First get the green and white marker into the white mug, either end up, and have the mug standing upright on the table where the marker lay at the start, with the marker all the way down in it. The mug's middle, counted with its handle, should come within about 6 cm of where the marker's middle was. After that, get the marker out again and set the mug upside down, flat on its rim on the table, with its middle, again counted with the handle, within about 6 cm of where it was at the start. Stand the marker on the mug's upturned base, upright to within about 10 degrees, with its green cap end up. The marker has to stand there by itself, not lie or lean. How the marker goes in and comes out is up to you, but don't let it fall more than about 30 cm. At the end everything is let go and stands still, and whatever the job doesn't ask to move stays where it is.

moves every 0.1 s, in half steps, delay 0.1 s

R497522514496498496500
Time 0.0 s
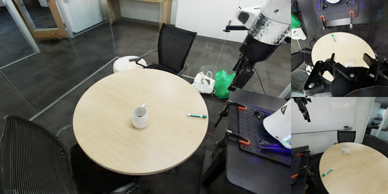C545 R572578344502598522453520414088e687484319

R495544528495496493500
R490566543491494489500
R486578559489492487500
R484584565487490485500
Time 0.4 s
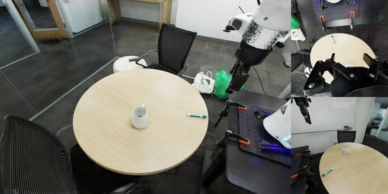C545 R572585347505598519455519413088e681481320

R485566553491492487500
R485566551491492487500
R483568553491490487500
R480572558489490487500
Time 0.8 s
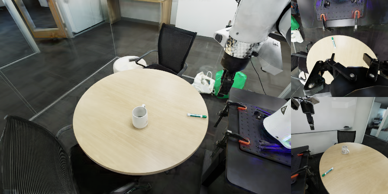C545 R572596354511598514459517411088e668476324

R479556550491492489500
R477560552491492489500
R475564556491492487500
R476572562489490487500
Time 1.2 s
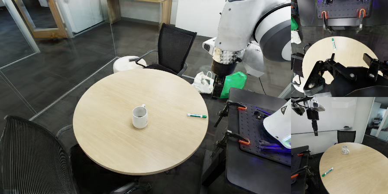C545 R571605360516598510462515409088e657473328

R477560552491492489500
R477566554491492487495
R476570558489490487495
R474576564489490487500
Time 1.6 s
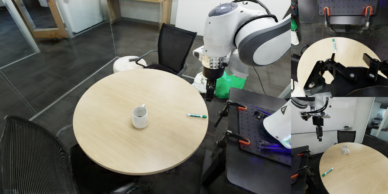C545 R570615366522597506467513407083e641473336

R477564554491492489500
R477568556491492489500
R476572558491490489500
R476578564489490487500
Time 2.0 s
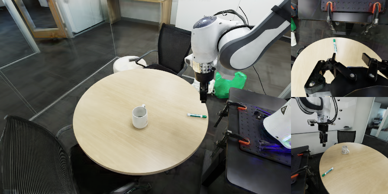C545 R569625373528596502470510405083e627476344

R479564556491492489500
R478570558491492489500
R478574560491490489500
R478580566489490489500
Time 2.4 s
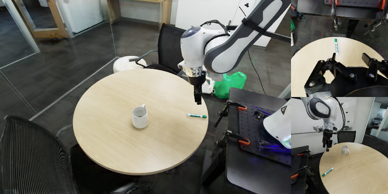C545 R567634379534594498474507404083e615481352

R481566556491492491500
R481566556491492489500
R483562555493492489500
R483556551493492489500
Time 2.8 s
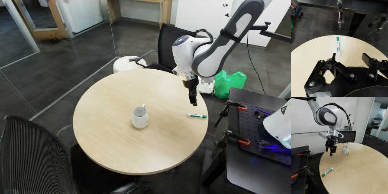C545 R565645386538592495477504403083e606488360

R488540541495492491500
R490534537495494491500
R493526535495494491500
R495522534495494491500
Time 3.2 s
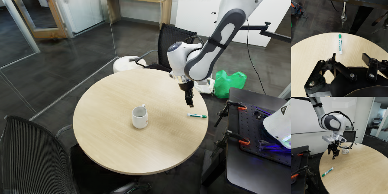C545 R564651389540591493479502402083e600494364

R497518532497494492500
R497512528497496492500
R498510526499496494500
R498510526497496494500
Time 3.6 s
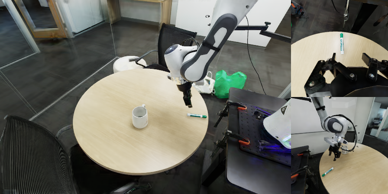C545 R563654391542590492480501402083e597497366

R500510526497496494500
R500508524499496494500
R500506522499496494500
R500504520499496494500
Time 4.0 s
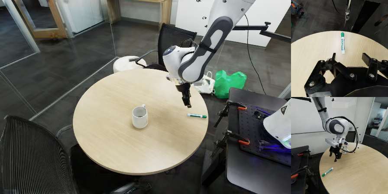C545 R563656393544590492481500402083e596499368

R500500516498496496500
R502496516
R502494516
R502494516
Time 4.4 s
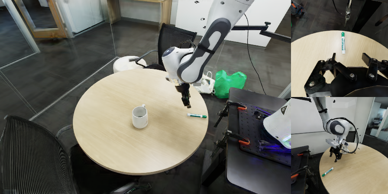C545 R563657393544589492481500402083e595500368

R503494514
R503494512
R501498508
hold
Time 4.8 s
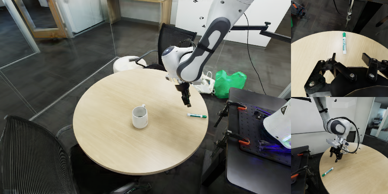C545 R563656395545589492482500402083e595500369

hold
hold
hold
hold
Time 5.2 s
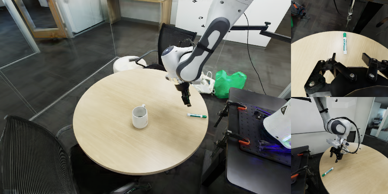C545 R563656395545589492482500402083e595501369

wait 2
R502512498500500500492
R506526497500500500492
R514552495500500500485
R518572496500500500491
R518588498502500502484
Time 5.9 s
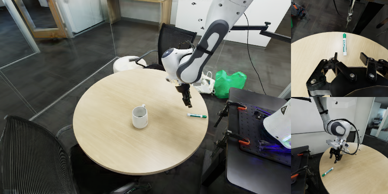C545 R566660394547588491483499401066e593504370

R518596500504500504491
R516594501504500504484
R514590501504502504491
R508578503506502505491
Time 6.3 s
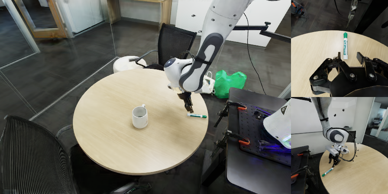C545 R570673393547588491485498401048e589511373

R504568504506504505500
R497554506506504505500
R495544506506504505500
R491536505506504505500
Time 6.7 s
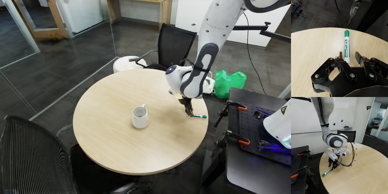C545 R572682393547588491485497401046e586517375

R491534505508504505500
R491524505508504505500
R493518505508504505500
R493512505506504503500
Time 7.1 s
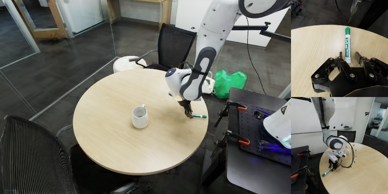C545 R571685393547588491485497401046e585520376

R493508505506504503500
R493506505506504503460
R496504504506504503460
R496504502506502503460
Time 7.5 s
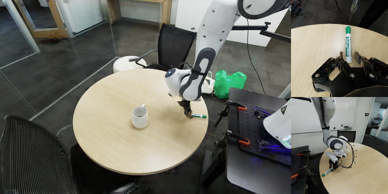C545 R571685394547588491484498401033e585521376

R498504500504502502467
R500502498502500502477
R502502498502500502483
R502502498500500502483
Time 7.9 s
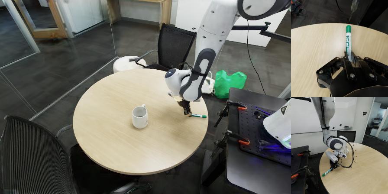C545 R570686394546588492484500401017e584521375

R502502498500500502483
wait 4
R500478498
R498454498
R488414495497496506490
R483376490495492508490
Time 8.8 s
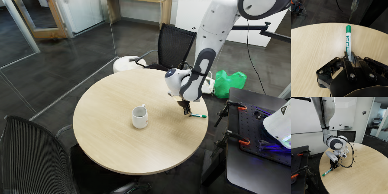C545 R569684395545589493484501401017e585518374

R469352483491486511490
R464340477487480515490
R455340470482476518490
R449346467478472520490
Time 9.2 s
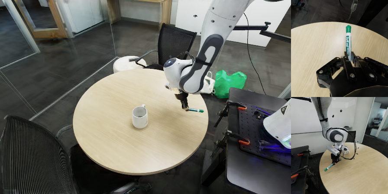C545 R560667394538592495492498400017e592507371

R445360465476468522490
R441372464474466524490
R439390464473464526490
R439402466473464526490
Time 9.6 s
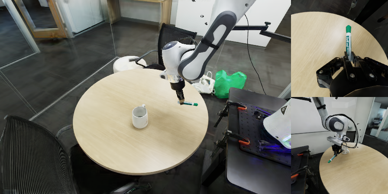C545 R546650390526596492508489401017e600496368

R441420468475462528490
R439434470475462528490
R436450472475460530490
R428462475475460532490
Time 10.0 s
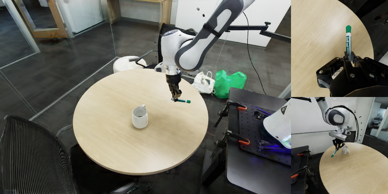C545 R536641385514598485527482406017e605492368

R424470479477460534490
R419476480477462536490
R415480480475462536490
R414484480475460536490
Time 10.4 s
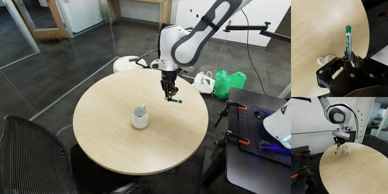C545 R525637382502597478547479414017e606493371

R410484479475460536490
R408484479474460538490
R406484479474460538490
R406482479472462540490
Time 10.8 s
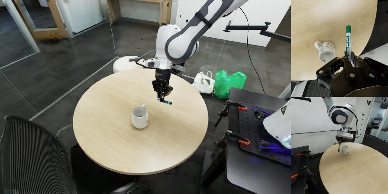C545 R514636379492594468566480427017e606498378

R404480479472462540490
R404478479472460540490
R406478479472460538490
R414476480473462534490
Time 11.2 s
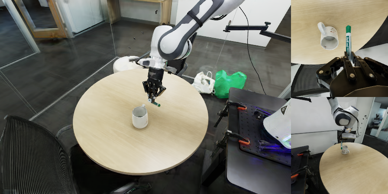C545 R502635376483589457580487442017e605505385

R431476484477470528490
R441476486478474524490
R451474487480476522490
R455472490482478520490
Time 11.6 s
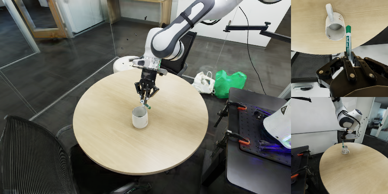C545 R493635373480583449588492452017e603513390

R467474493484482517490
R472474493487484515490
R476474494487484513490
R476472494487484513490
